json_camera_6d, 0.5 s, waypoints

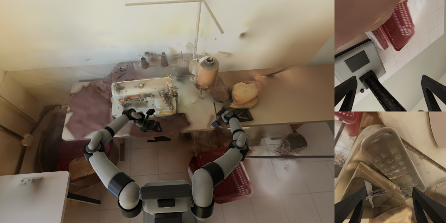R 417 45 1390, 23 16 96, -63 -73 27, 58. L -71 121 1229, 58 43 69, 79 -7 -61, 77. Camera 1304, -2 -49 -87
{"right": {"position": [0.417, 0.045, 1.390], "rotation": [-0.741, 0.669, 0.067, -0.630, -0.726, 0.275], "gripper": 0.058}, "left": {"position": [-0.071, 0.121, 1.229], "rotation": [0.219, -0.900, 0.377, 0.787, -0.066, -0.614], "gripper": 0.077}}

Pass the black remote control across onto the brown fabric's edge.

{"right": {"position": [0.399, 0.054, 1.396], "rotation": [-0.339, 0.931, -0.135, -0.915, -0.294, 0.276], "gripper": 0.059}, "left": {"position": [-0.071, 0.121, 1.229], "rotation": [0.219, -0.900, 0.377, 0.787, -0.066, -0.614], "gripper": 0.079}}
